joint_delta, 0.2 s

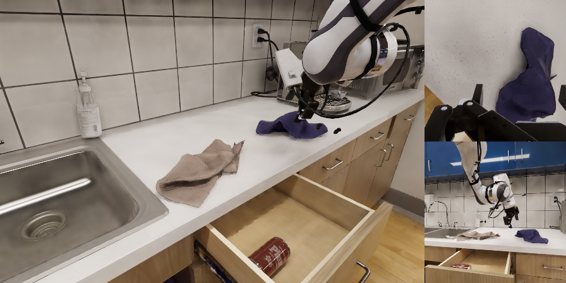R joints -5 23 -14 -115 5 168 99, 691 -242 312, 48 -21 -85, 71 -48 51, 87. Camera 282 413 542, 71 -58 -41, -64 -77 -1

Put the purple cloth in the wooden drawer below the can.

R559570429575460506575501
